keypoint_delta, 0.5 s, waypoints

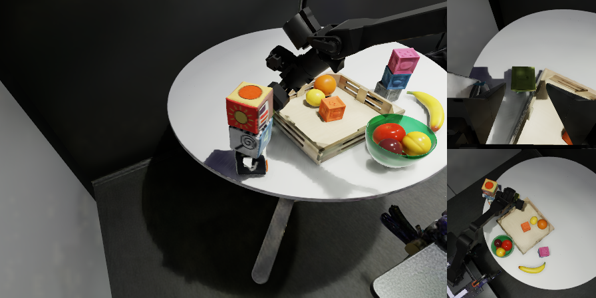R 92 437 615, -52 77 38, 59 -1 81, 71. Camera 572, -7 72 69, 100 10 0

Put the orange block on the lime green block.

R666540488528501575573501510
